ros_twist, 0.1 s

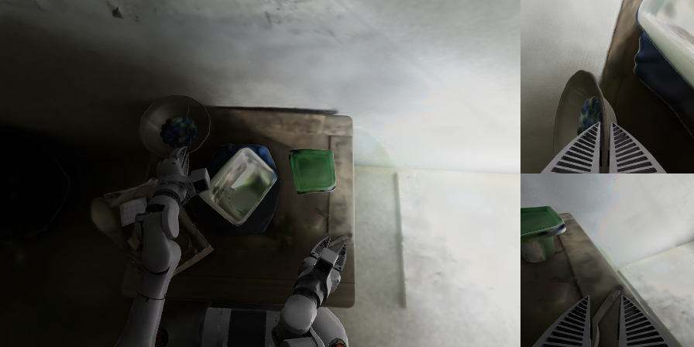R 414 -228 34, 73 -38 -57, -46 -89 0, 34. L 635 203 114, 82 1 -57, -54 -26 -80, 9. Camera 39 -41 1318, 41 2 -91, 5 -100 0

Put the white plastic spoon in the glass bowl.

right_twist: {linear: {x: 0.013, y: -0.003, z: -0.017}, angular: {x: 0.00, y: 0.00, z: 0.00}}
right_gripper: {position: 0.034}
left_twist: {linear: {x: 0.000, y: 0.000, z: 0.000}, angular: {x: 0.00, y: 0.00, z: 0.00}}
left_gripper: {position: 0.000}
